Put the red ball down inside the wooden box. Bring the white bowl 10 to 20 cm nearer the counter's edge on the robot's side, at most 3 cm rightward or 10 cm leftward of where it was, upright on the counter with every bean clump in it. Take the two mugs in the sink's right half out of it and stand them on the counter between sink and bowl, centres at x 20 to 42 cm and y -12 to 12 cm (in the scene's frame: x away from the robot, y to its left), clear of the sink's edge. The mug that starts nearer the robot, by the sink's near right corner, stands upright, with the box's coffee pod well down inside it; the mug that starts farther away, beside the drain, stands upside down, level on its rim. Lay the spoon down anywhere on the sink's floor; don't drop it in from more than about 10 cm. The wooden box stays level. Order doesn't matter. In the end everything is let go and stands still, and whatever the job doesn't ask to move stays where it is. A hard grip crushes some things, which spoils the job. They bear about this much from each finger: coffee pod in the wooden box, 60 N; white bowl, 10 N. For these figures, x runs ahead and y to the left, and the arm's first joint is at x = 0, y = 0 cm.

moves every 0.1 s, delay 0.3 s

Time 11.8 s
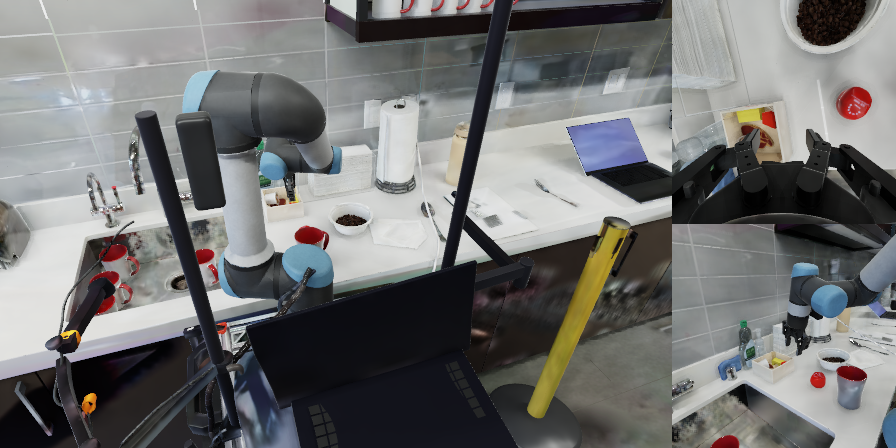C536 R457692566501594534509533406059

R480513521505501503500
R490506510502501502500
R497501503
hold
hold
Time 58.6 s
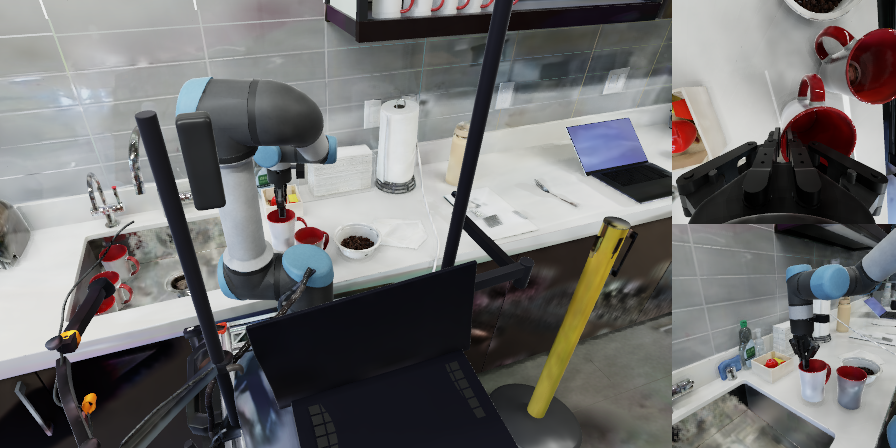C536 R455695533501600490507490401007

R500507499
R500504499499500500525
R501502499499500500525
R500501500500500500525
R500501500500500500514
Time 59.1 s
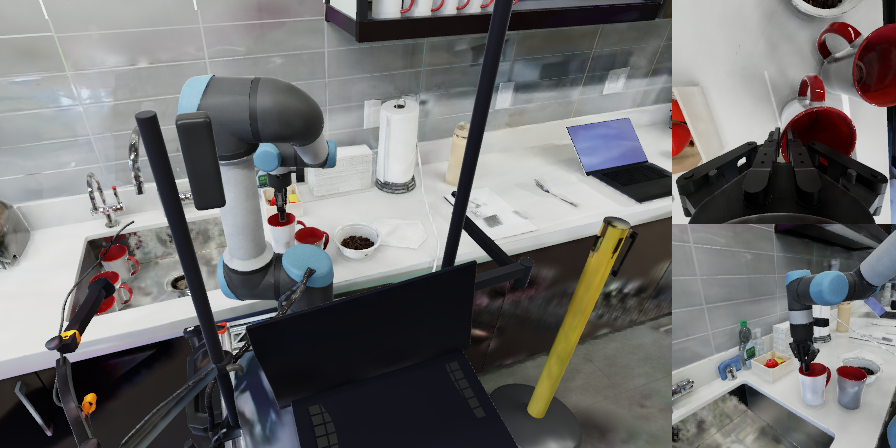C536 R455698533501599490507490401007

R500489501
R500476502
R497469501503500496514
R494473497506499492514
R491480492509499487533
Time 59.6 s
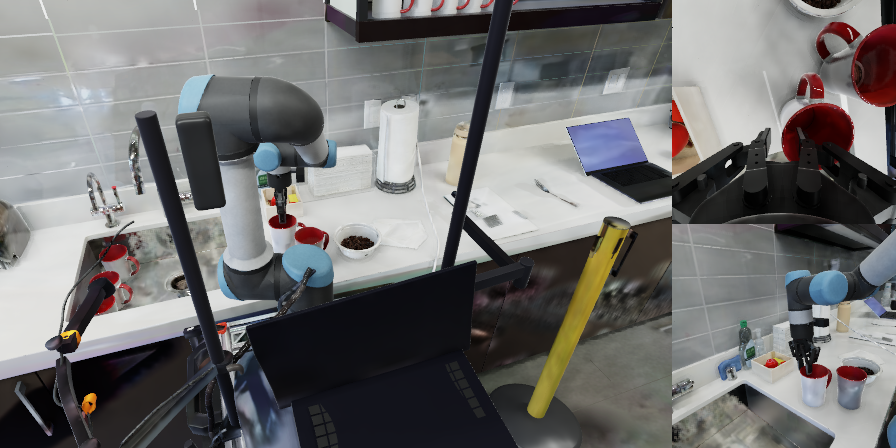C536 R455694533501599489507489401032

R491485491509499486521
R494493493506500490518
R497497497503500496507
hold
hold
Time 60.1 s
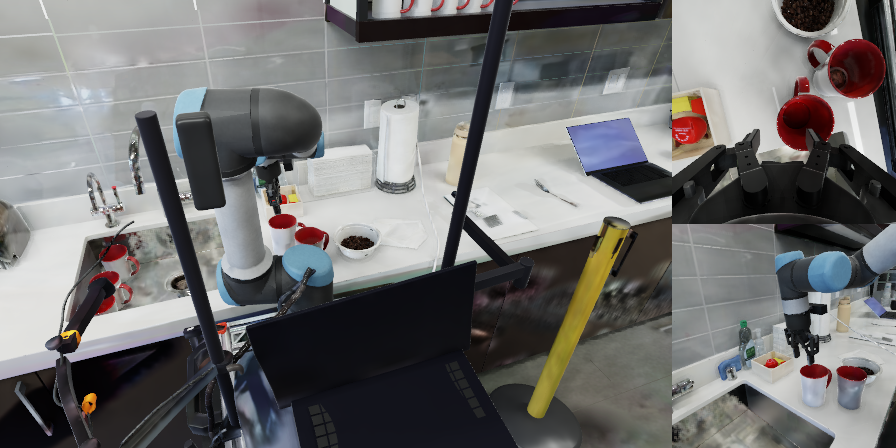C536 R452686531518598500507499400065

hold
R497502496501499494500
R494504492501499488500
R492506489501500483509
R492506488501500484509
R492505489502500484513
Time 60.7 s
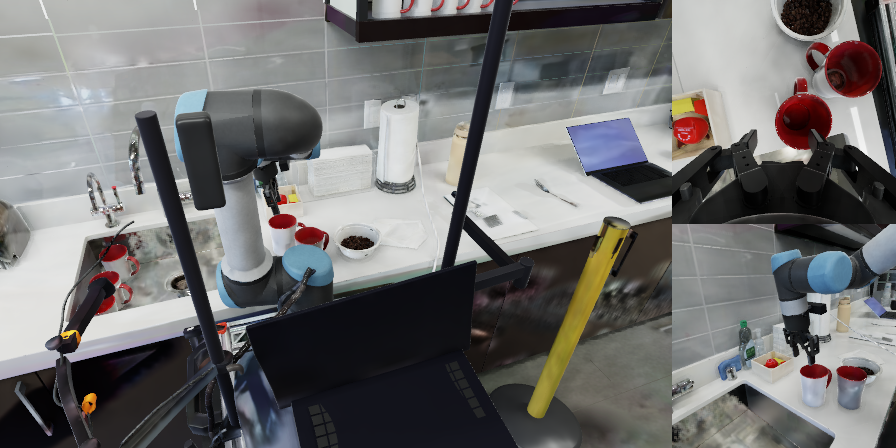C536 R451686529527596501507499400065

R492505489502500484505
R492506489501500483509
R492506490501500483505
R495508493501500481506
R497511496502500479500
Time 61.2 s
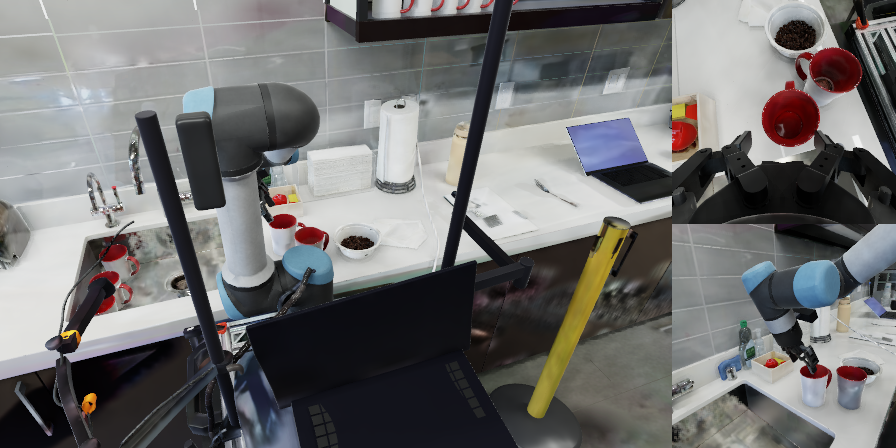C536 R448689524548587503507500400079

R500513499502500479500
R500514501502499479500
R502514502502500480500
R501514502501500479500
R502513501501500481500
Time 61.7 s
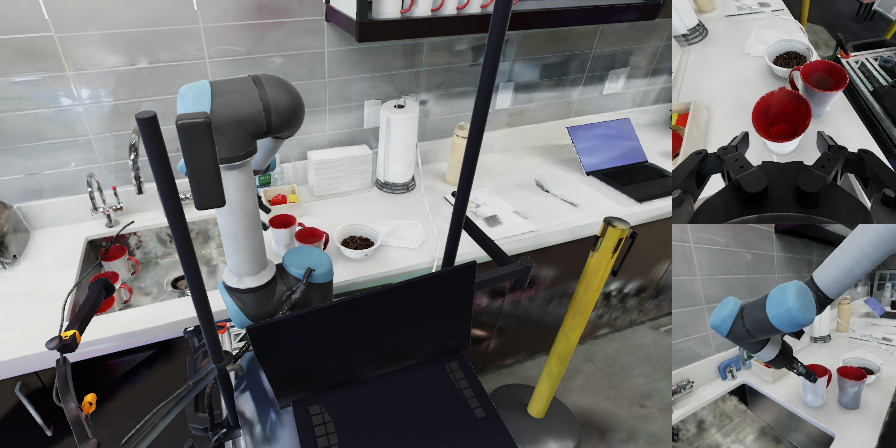C536 R447694521575565505507500400085

R501514501501500482500
R502514501502500484500
R502514502502500484500
R502514502501499484500
R502514502501500484500
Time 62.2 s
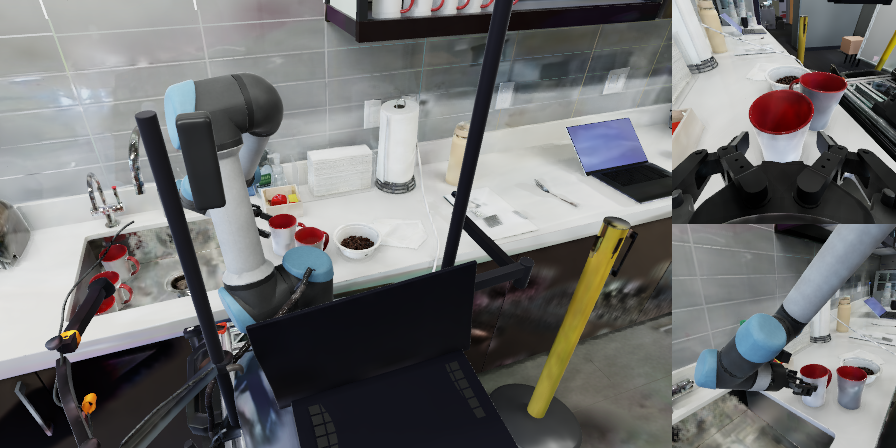C536 R448700521590543506507500400085

R502514501501500484500
R502514501502500484500
R504514501501499485500
R506513502501500487500
R510510502501500491500
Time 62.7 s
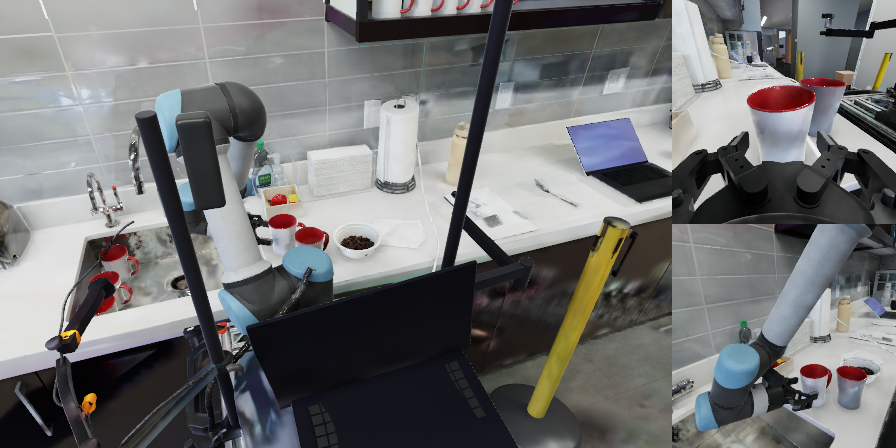C536 R450706522598519507507500400085

R512507502501500493500
R514505502500500495500
R515504502500500496500
R516504502500500497500
R516504501500500497500
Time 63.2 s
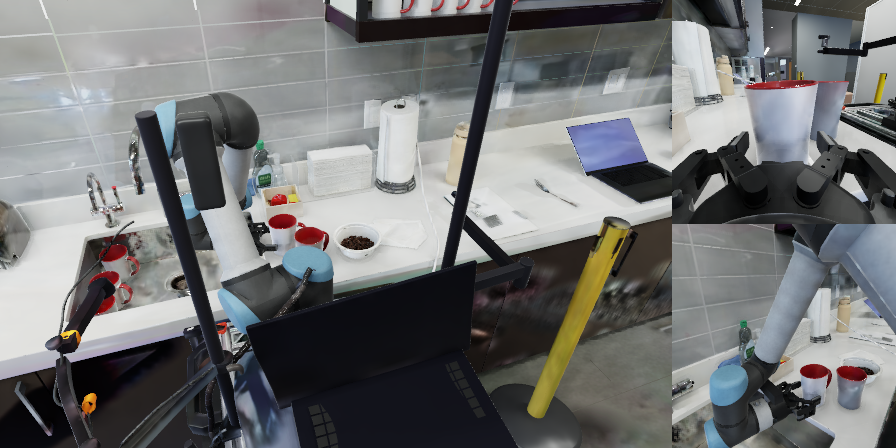C536 R454710522600504507507500400085

R512503501
R508502501
R504500500500500499460
R502500500500500499460
R501500500500500500460
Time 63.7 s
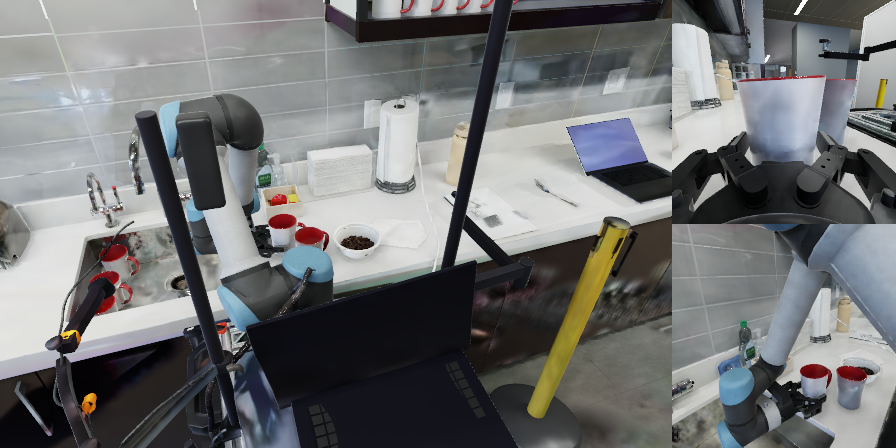C536 R460711523600500507507500400084

R500501501500500500460
R500491500500500500460
R500480500500500500460
R500464500
R500456501
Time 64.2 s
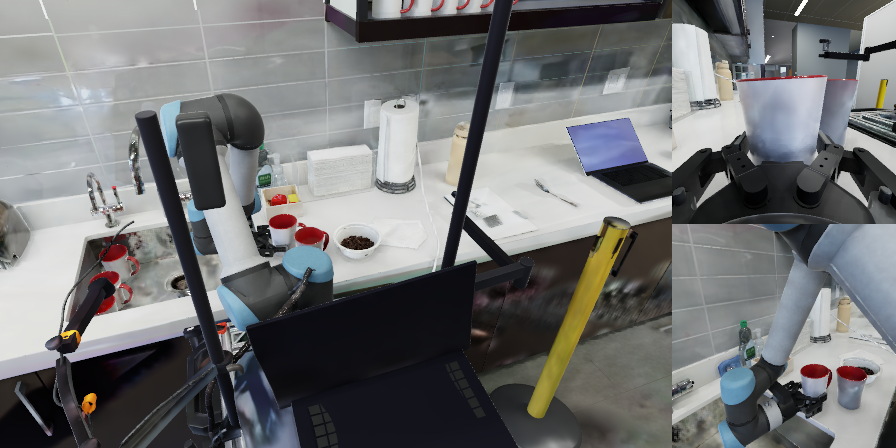C536 R460709523600500507507500400079

R500469500
R500486500
hold
hold
R500499500489500499490
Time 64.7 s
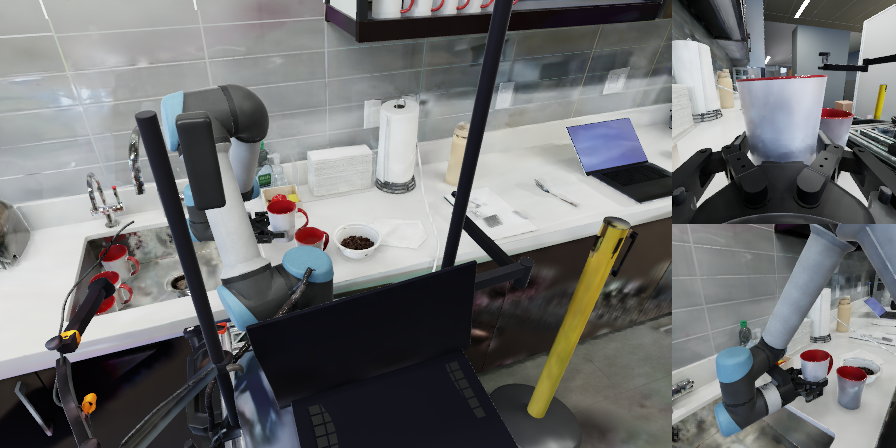C536 R460697523600500508508500400079

R500499500477500498490
R500499501460500497490
R500500501452500497490
R500500501443500496490
R500500500440500496490
R500499500437500495490
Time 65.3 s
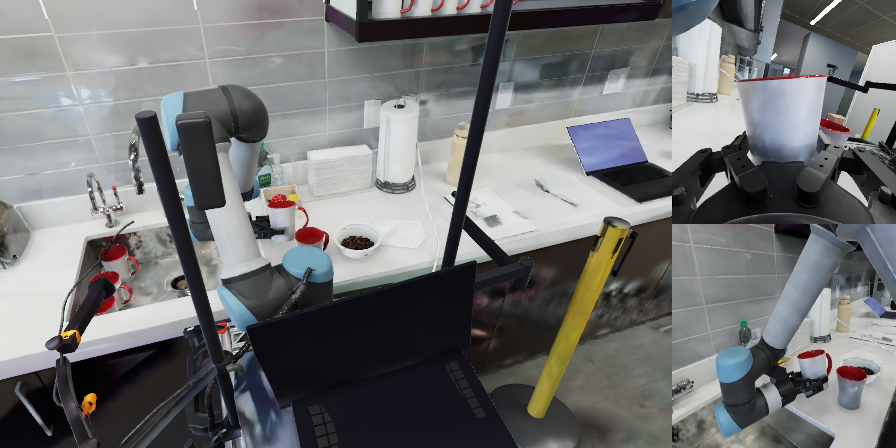C536 R460697523600500508507459409079

R500499501437500495490
R500499501437500495490
R500500501437500496490
R500500500437500496490
R500500500437500495490
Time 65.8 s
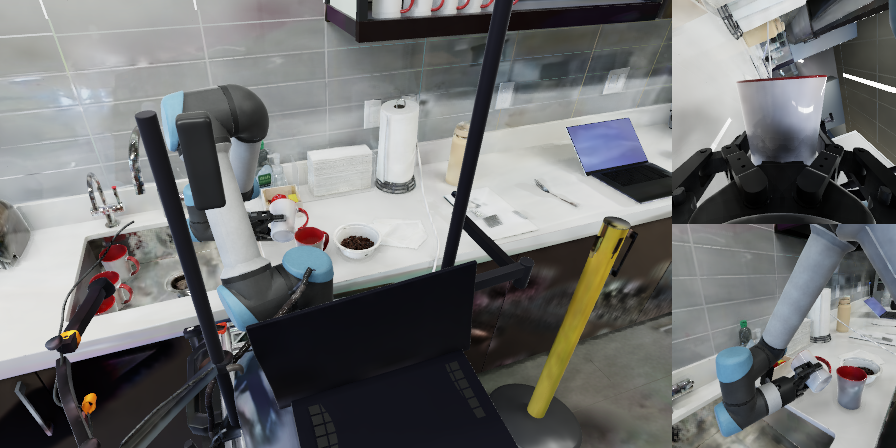C536 R460697523600500508501401483079

R500500500437500495490
R500500500437500495490
R499500501440501496490
R500500500442500496490
R500500500454500497490
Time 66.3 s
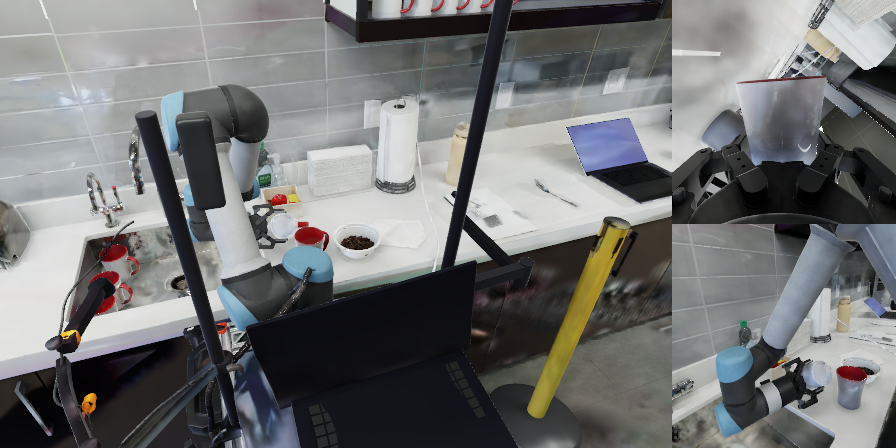C536 R460697523600500508494433574079

R500500500464500497490
R499503500482500498490
R500508500492500499490
R500511500
R500512500
